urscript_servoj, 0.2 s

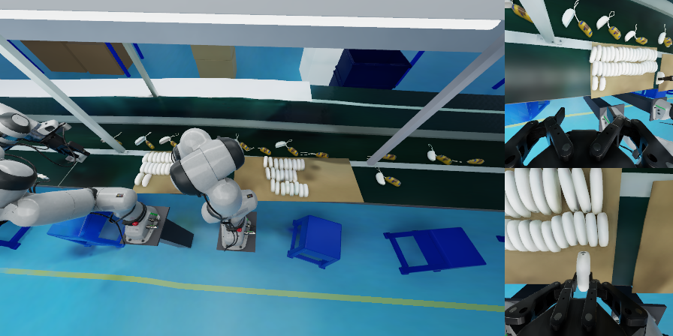R joints 21 -10 14 -155 13 138 24, 286 -67 104, -16 1 -99, 2 -100 -1, 27. L joints 3 -28 46 -131 8 98 41, 250 579 305, 0 -31 -95, 0 -95 31, 90. Camera -237 -406 1084, 51 3 -86, 6 -100 0
servoj([0.3700, -0.1707, 0.2527, -2.7139, 0.2198, 2.4041, 0.4205]) # right
rq_move(179) # right
servoj([0.0484, -0.4894, 0.8079, -2.2862, 0.1372, 1.7047, 0.7131]) # left
rq_move(0) # left

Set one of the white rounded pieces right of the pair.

servoj([0.4504, -0.0011, 0.3588, -2.5525, 0.2196, 2.4112, 0.6306]) # right
rq_move(255) # right
